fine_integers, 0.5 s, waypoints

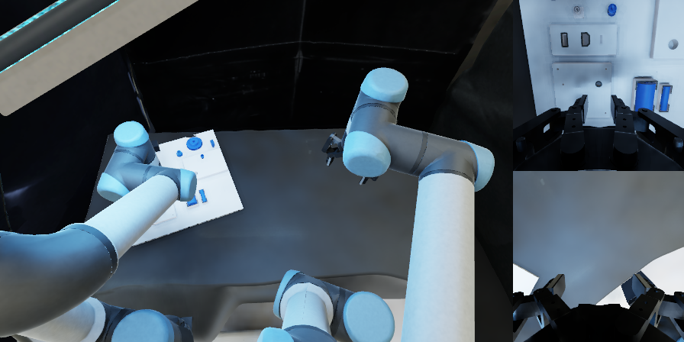R 335 -253 313, 1 1 -100, -66 -75 -1, 85. L 440 285 100, 0 1 -100, 28 -96 -1, 30. Camera -81 5 982, 54 -4 -84, -7 -100 0
33545,-25349,31345,-29281,11115,-162,8493,43970,28549,10043,-31014,-4418,-59,3049

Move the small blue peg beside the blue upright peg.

33542,-25347,31339,-29281,11115,-160,8498,61669,16527,8216,-31028,-4419,-29,3060
